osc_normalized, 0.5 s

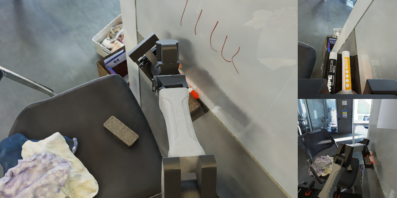R 544 -324 129, 77 -27 -58, -3 -92 40, 16. Camera 150 1 829, 40 -28 -87, -57 -82 0

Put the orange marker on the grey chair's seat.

[-0.021, 0.023, 0.278, -0.053, -0.093, 0.000, 1.00]
